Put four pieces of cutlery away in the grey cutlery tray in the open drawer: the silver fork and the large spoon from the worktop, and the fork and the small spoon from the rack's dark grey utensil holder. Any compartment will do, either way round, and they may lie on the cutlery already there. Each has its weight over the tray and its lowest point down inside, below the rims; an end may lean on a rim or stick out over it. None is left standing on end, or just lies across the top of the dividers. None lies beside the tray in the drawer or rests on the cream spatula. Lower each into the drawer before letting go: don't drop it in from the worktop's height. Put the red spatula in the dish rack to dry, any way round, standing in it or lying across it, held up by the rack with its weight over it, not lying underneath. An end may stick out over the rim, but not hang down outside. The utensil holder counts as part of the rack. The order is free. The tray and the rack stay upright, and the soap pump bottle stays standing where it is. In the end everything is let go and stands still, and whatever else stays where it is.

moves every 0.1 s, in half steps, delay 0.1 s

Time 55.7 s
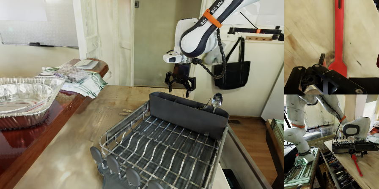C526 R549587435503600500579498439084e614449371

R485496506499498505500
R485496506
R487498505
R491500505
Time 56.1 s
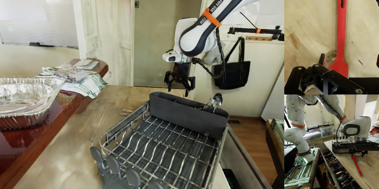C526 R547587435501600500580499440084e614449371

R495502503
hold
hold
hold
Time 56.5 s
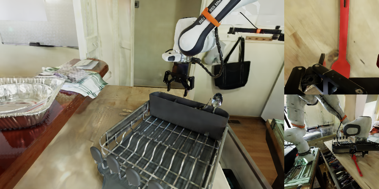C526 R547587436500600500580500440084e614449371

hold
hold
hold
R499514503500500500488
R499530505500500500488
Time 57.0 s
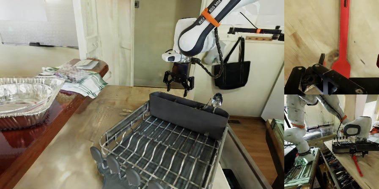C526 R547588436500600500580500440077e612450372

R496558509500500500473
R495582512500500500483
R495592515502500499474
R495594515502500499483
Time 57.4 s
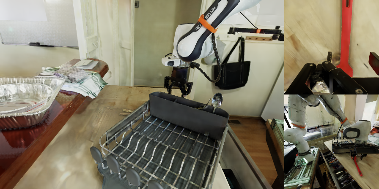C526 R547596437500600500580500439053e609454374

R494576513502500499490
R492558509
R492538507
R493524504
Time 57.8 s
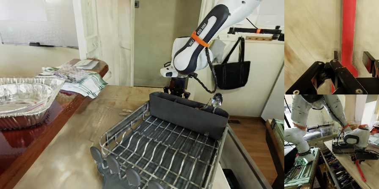C526 R546607438500600500579500439043e603460378

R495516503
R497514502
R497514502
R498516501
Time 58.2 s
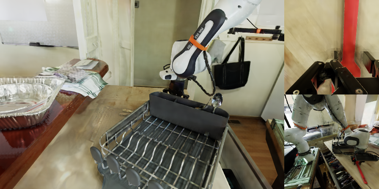C526 R546609438500600500579500439043e602461379

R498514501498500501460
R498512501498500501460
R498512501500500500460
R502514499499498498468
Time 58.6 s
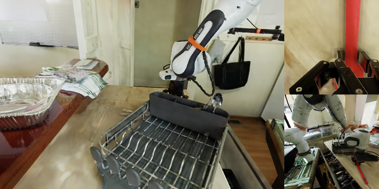C526 R545609438499600500579501439031e602462379

R502514499499498498469
R502514499499498498469
R509512499
R514510501
R533502504
R549494509
R557458511
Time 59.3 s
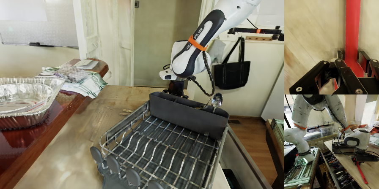C526 R546609439499600500580501439031e603461379

R563422509
R555396503
R547380493
R538392482
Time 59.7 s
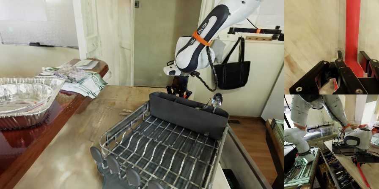C526 R551601444498600501579502439031e608457379

R536414479
R534446475
R533468476499500494490
R529482478499500494490
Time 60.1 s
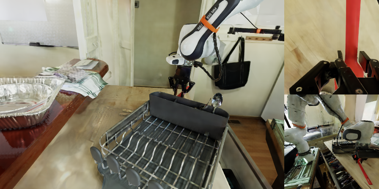C526 R552592443497600500580503440031e613452376

R528486481499502494490
R525484483499502494490
R523484484499502494490
R519482484
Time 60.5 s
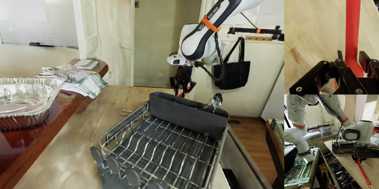C526 R554592442499600500580501440031e614451376

R511486487
R507490492
R502496496
hold
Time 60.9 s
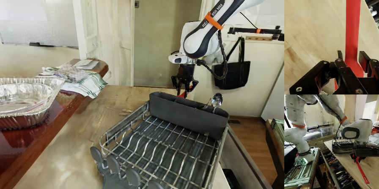C526 R555590440500600500579500439031e616449374

R499504503
R498504504
R498504504
R498504504
R498504504
R498504504
R498504504
R498504504
R498504504
R498504504
R498504504
R496504505
R496502505
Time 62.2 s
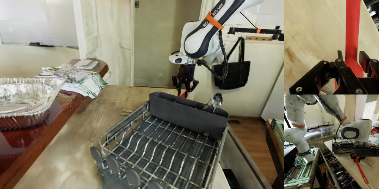C526 R556590440500600499579499439031e616449374

R496500505
R498500504
hold
hold
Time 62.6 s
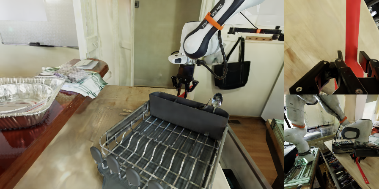C526 R555590441500600500579499439031e615449374

hold
R499486494500506500490
R497474488500514500490
R495434471497534499490
R492396451497550499490
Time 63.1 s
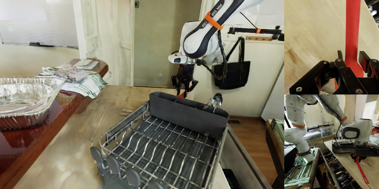C526 R554588440501600500573499431031e618447372

R485360423496568498490
R479336401496580498490
R471348371500586493490
R465368352503586489490
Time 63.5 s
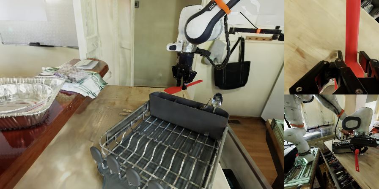C526 R548567428503600499541498409031e625442365

R457402331505586481490
R448428320505586476490
R438454318506584474490
R432470322505582472490
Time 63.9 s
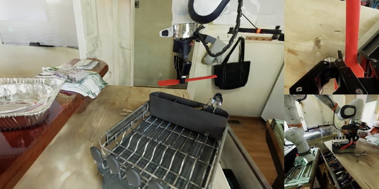C526 R541557405512599498503497400031e629439359

R433496340503574477490
R433520356502570483490
R439562378500562496490
R447594397502556503490
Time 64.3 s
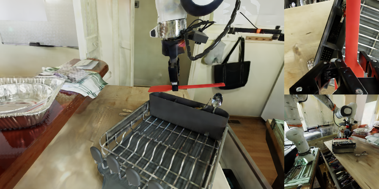C526 R530559380518598494465501407031e622441355

R454628425505544516490
R461652441511536526490
R479648459512524528490
R492632470511518526490
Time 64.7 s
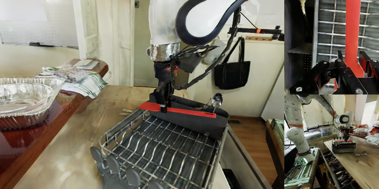C526 R523577374508600497450502413031e615445353

R501602481506510518490
R504580486503506512490
R503558489500504507490
R502546487499504505490
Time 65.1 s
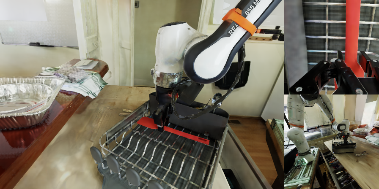C526 R523592373502600501447502415031e609449352

R502528487
R504516486
R504506486498504504514
R501502486498504504513
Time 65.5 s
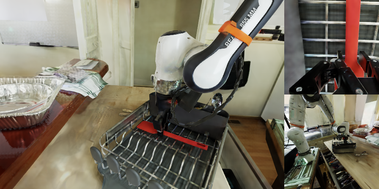C526 R523595373501600501447502415033e606450352

R503502485498502504513
R503502485498502504508
R506502487
R507502492
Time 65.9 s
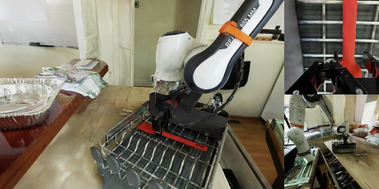C526 R522595372500600501446501416044e606450352

R507500496
R504496500
R503494501
R502494499
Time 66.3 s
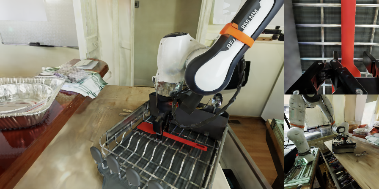C526 R523596371500600501446500416044e606450352

R502494499
R503494501
R503496501
hold
hold
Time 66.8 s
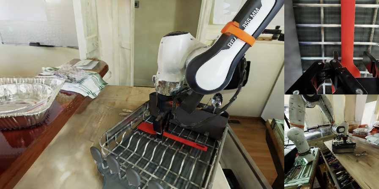C526 R523595371499600500446500416044e607450352

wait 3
R498484501
R498466501
R503430501498500497500
R509400499499500494500
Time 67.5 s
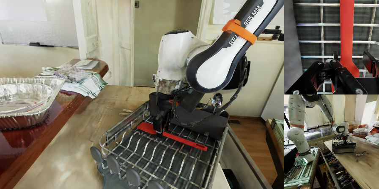C526 R522592371499600500446499416044e610448352

R527366507496500486500
R543344514494498478500
R575340533488498468500
R599346547482498462500
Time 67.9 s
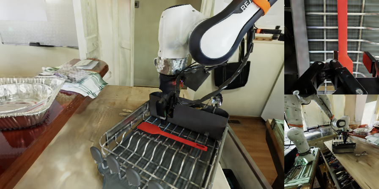C526 R530570371510599494445500416044e622442353

R618376556479496459500
R627404556476496458500
R616438544476496463500
R600462532477498469500
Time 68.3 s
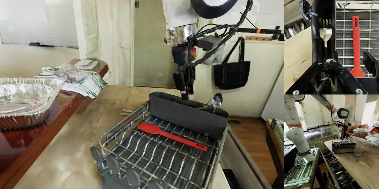C526 R547556377527595484445501416044e631438355

R569480520482498478500
R546488512486498485500
R523492508492498491500
R510492506494498494500
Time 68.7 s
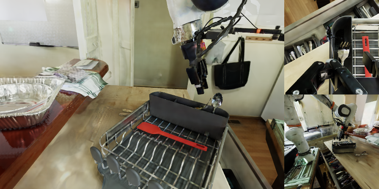C526 R556554379535591478445501416044e633438356

R503494505
R501494506
R500494507
R500494507
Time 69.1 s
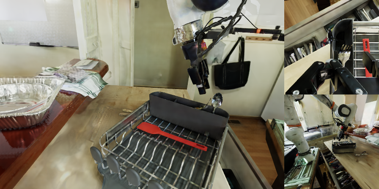C526 R557554379536590477446501416044e633438356

R497494506
R494496506
R493498504
R494502501
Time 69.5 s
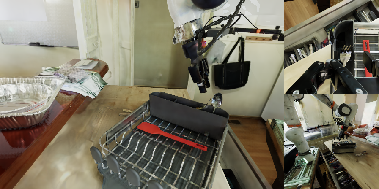C526 R557553380536590476446500416044e633438356

R496504500
R497506499
R497506499
hold
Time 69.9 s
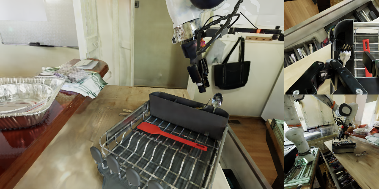C526 R557553380537590476446500416044e632438356

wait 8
R504504500
R506512499
R510528494
R516546491
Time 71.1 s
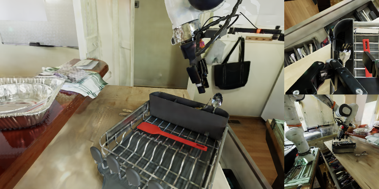C526 R557554380537590476446500416044e631438357

R519562489
R518570487
R515566489
R513560490
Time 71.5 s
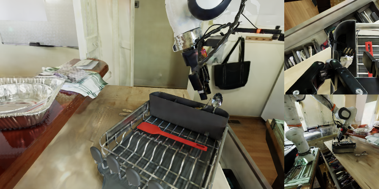C526 R560561378539589476446501416044e630439357

R508546493
R506536494
R502524496
R501518497
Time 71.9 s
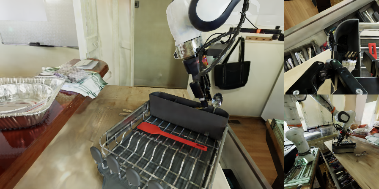C526 R561566378539589476446501416044e628439357

R499514498501500506460
R499514498501500506460
R501510497502498503460
R502506496501498502468
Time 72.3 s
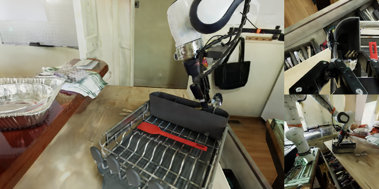C526 R561567378537590476446500416025e628439357

R502502496501500502474
R502502496501500502474
R502486496501500502474
R502472496
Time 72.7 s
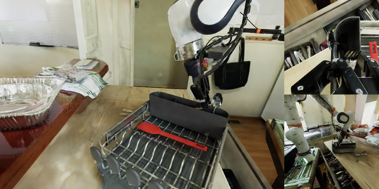C526 R561567377537590476446500416025e629439357

R502436496
R503400501
R510366494
R517344490504500500490
